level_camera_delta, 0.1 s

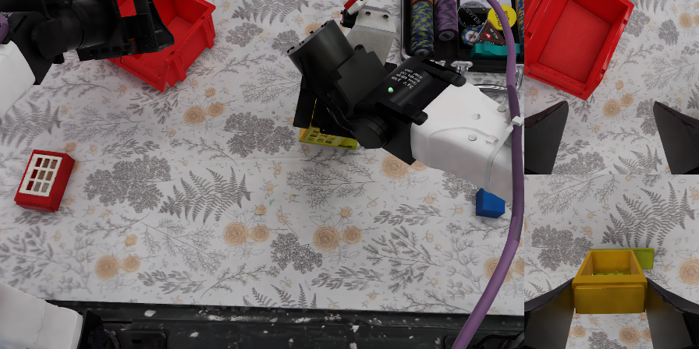R 53 574 326, -5 76 65, 98 18 -13, 64. L -230 535 448, 31 65 69, 94 -29 -15, 91. Camera 705, -8 92 37, 100 8 0

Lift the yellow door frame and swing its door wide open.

R494478514527509522497 L500500500
